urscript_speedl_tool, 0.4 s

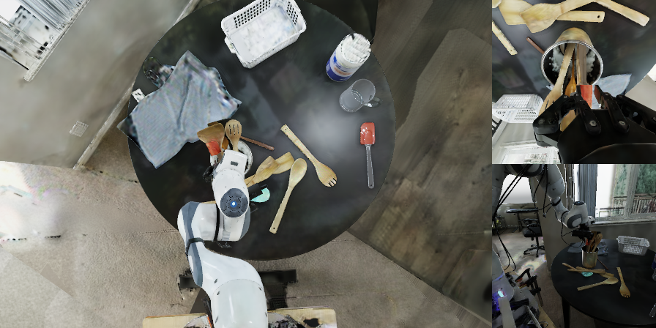R -78 1172 88, -15 92 36, -89 3 -46, 32. Camera 1390, 0 100 7, 100 0 0

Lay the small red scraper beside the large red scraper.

speedl(in_tool([0.014, 0.001, 0.087, -0.03, 0.01, 0.00]), a=5)
rq_move(159)
